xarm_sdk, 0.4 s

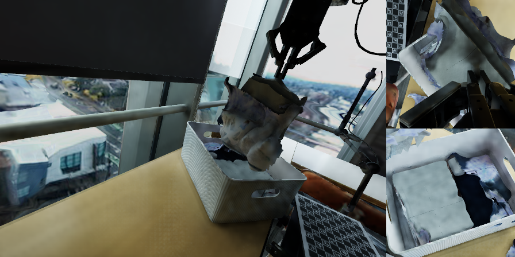R 513 60 423, 2 0 -100, 89 45 1, 9. Camera 376 561 408, 53 -77 -35, -74 -62 25
arm.set_servo_cartesian([512.6, 59.7, 422.9, 179.3, 0.6, 116.8])
arm.set_gripper_position(88)

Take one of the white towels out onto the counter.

arm.set_servo_cartesian([499.8, 202.4, 385.8, 179.9, -0.1, 131.9])
arm.set_gripper_position(0)
